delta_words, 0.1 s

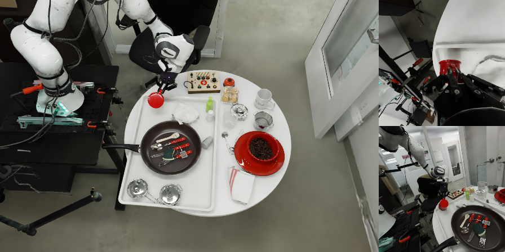R -159 1160 927, -46 86 -22, 88 41 -24, 13. Camera 1284, 0 85 52, 100 0 0

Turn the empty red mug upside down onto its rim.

R left 8 down 22 away 1 tipnear 20 ccw 1 tipright 7 close 13
